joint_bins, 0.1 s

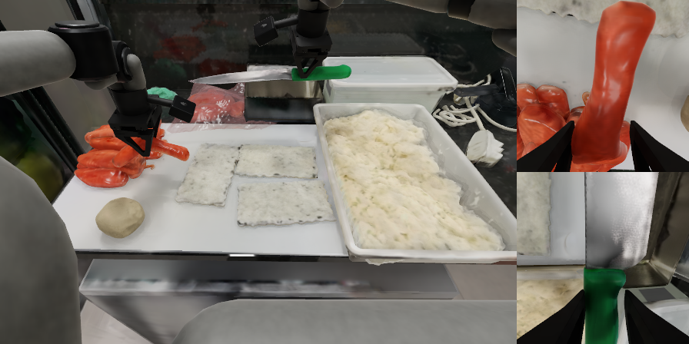R joints -85 18 -63 -73 -5 40 -77, 628 -36 192, 25 1 -97, 96 9 25, 32. L joints -66 70 -61 -110 -5 32 -80, 481 298 94, 0 6 -100, -100 -3 0, 44. Torso joints 709. Base. Camera 66 60 444, 69 1 -72, 0 -100 0

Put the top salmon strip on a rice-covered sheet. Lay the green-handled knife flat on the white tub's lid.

131 139 129 126 128 121 135 81 124 120 122 116 128 150 128 120 128 128 128 128
